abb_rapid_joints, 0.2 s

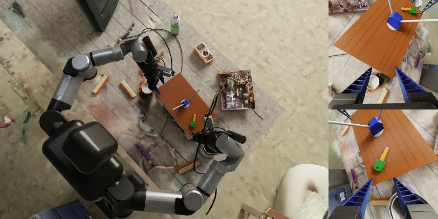R joints -71 -67 45 -62 -114 91 -133, 449 -252 171, 1 58 -81, 82 -47 -32, 62. L joints -90 48 -66 -58 118 75 122, 487 50 174, -1 -58 -82, -87 -40 29, 71. Camera 210 -256 1451, 15 16 -97, 70 -71 -1
T_ROB_R: MoveAbsJ [-71.2,-66.9,45.5,-62.2,-113.9,90.7,-133.0], vmax, fine, tool0;
T_ROB_R: g_MoveTo 62.4;
T_ROB_L: MoveAbsJ [-89.8,47.6,-66.2,-57.8,118.4,75.2,122.0], vmax, fine, tool0;
T_ROB_L: g_MoveTo 71.0;

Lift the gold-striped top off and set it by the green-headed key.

T_ROB_R: MoveAbsJ [-72.8,-66.7,44.9,-62.2,-114.5,91.9,-132.4], vmax, fine, tool0;
T_ROB_R: g_MoveTo 61.8;
T_ROB_L: MoveAbsJ [-91.1,47.3,-65.2,-57.4,118.7,76.5,121.6], vmax, fine, tool0;
T_ROB_L: g_MoveTo 71.6;
